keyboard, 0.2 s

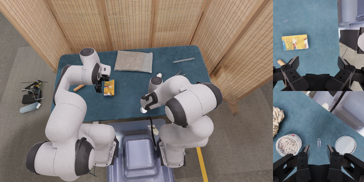R 116 1153 490, 1 100 0, -77 0 -64, 38. L -240 915 506, 1 100 -3, -3 -3 -100, 85. Camera 1217, -1 89 45, 100 1 0

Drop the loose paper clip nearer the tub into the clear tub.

R> a1 f9
